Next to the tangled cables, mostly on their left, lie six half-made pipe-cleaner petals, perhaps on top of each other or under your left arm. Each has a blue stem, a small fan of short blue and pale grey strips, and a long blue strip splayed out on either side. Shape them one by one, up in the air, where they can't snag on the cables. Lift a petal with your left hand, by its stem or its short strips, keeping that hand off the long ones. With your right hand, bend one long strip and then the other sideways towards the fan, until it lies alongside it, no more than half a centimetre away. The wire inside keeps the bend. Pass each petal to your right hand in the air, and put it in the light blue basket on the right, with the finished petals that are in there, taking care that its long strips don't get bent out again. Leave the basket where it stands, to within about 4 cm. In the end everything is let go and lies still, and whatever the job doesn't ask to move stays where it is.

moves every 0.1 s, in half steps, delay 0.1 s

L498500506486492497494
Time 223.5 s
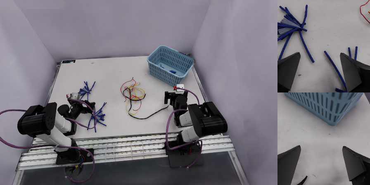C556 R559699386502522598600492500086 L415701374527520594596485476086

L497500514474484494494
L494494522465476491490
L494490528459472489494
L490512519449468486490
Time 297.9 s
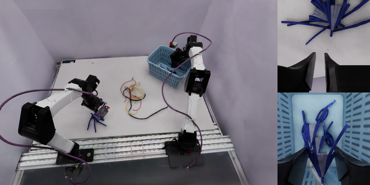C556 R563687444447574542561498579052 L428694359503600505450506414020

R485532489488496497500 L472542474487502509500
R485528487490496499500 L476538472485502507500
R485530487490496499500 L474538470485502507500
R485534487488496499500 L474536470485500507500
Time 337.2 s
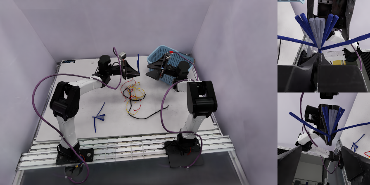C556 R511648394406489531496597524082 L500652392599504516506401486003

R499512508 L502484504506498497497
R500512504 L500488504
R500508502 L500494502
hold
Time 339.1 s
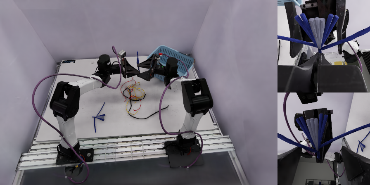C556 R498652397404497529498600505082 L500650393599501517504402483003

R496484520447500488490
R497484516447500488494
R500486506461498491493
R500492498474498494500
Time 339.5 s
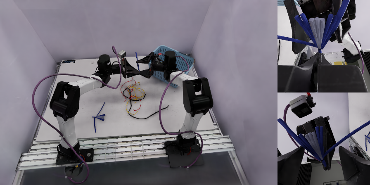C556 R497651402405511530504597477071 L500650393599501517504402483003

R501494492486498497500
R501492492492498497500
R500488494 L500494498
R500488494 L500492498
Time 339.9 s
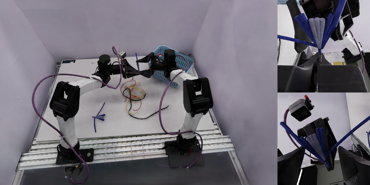C556 R497652403406515530506595470069 L500651393598503517505401485003

R500482506514496503500 L500494498506502499497
R497478518532496507500 L500492498506502499497
R494474530548498508500 L500494498
R493474540555498511500 L500496498
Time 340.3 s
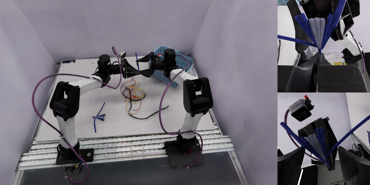C556 R497651403406514530505596471069 L500651393598502518505401484003

R495478532548498508500
R496478530548498508495
R496478528546498508495
R496478528548500508500
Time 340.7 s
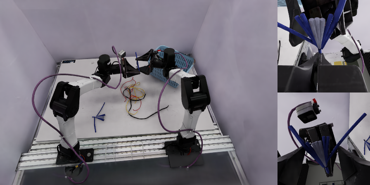C556 R496650407405506530502599488066 L500650393598501518504402483003

R498484522538500507500
R498484520538500507494
R498482522538500507494
R498482524540500507495
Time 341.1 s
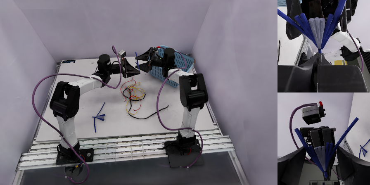C556 R495648410404499530500600502061 L501650393598501517504402483003

R500486522536502505500
R501490516528502504495
R503492512520502504495
R503494510516502503500
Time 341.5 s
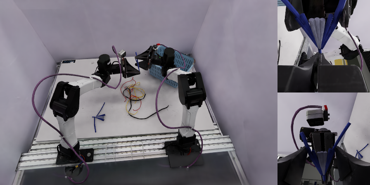C556 R495647412404494529498599512056 L501650393599501517504402482003

R503496510514502501500
R503496510512502501500
R503496510512502501500
R503498508510502501491
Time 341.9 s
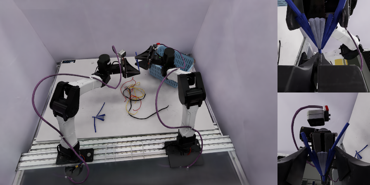C556 R494646412404493528497599515054 L500650393599501517504402482003

R503498508508504501491
R503498506504504500492
R502498504504504500494
R502498504504502500494
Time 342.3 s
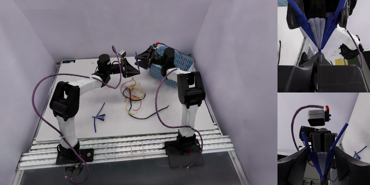C556 R494646412404492528497598517052 L500650393599501517504402481003

R502498504504502500494
R500500504502502500504
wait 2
R502500504
R502500504
hold
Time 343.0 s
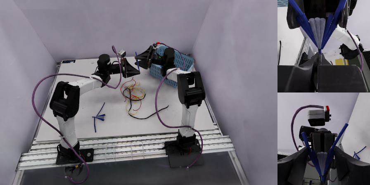C556 R494646412404492528497598518052 L500650393599501517505402481003

L500502500496500500518
L500502500496500500518
L500502500498500500516
R499500494
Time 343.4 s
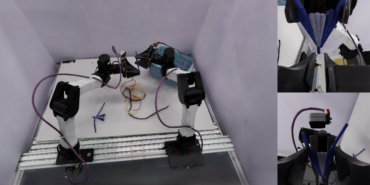C556 R494646414405491530498598520052 L500650393599501516504402483019

R499500490496494500500
R499500488496494500500
R499500490496494500500
R524500496498494498500 L472508496506502502500
R552500502500496496500 L443512487508504505500
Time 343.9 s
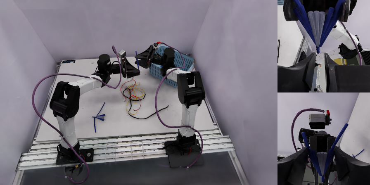C556 R494646414405491530498598521052 L500650393599501516504402483020

R552500504 L443512485508504505500
R567502516509500489500 L430516476521510510500
R569506520520498480500 L429512466535518513500
R553506514518496479500 L443508463533520513500
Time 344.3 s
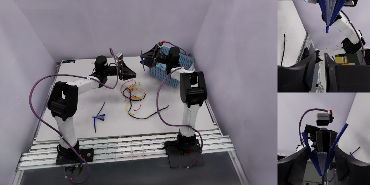C556 R503646416405493530500597523052 L494655391599505514507402482020

R555512515522496474500 L439518457537524515500
R557524515523496468500 L438532453539528519500
R563524517529496464500 L428540448544532524500
R571526520531498460500 L422538447546534524500
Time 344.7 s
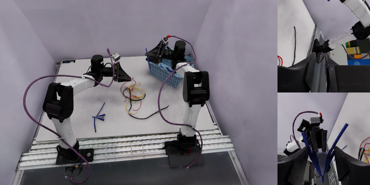C556 R512645421405501531512593536052 L486659387599512504513406467020

R573534516531498460500 L420532443550536522500
R569544514527496460500 L419538435548540524500
R565554511523496460500 L416550429544542526500
R565558509521496460500 L412562428540542527500
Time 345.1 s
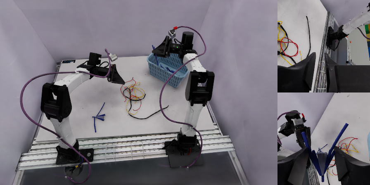C556 R523644427407512534530578555052 L478662383597524496518419444020

R566556507521496460500 L408576428537542533500
R570550508523498460500 L404580426535542539500
R570546508525498460500 L408570428535542541500
R570544506525498460500 L413560435535540541500
